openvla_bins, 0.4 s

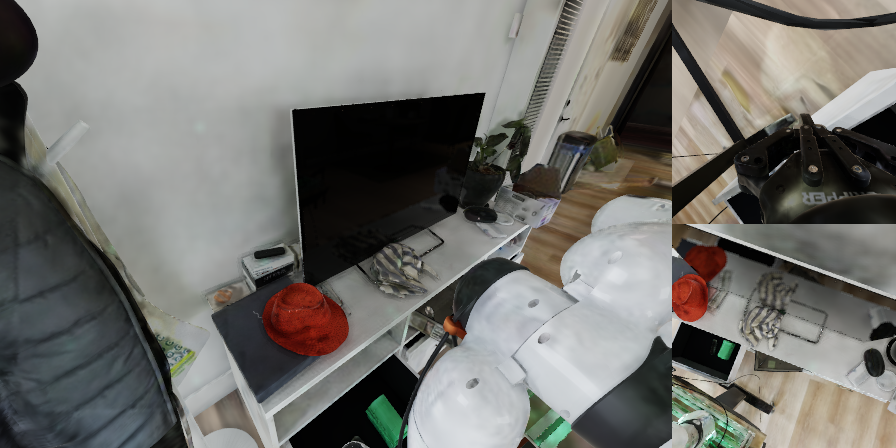R 150 721 605, 36 86 36, -92 27 28, 0. Camera 1222, 2 -85 -52

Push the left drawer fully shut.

129 137 131 128 128 128 1
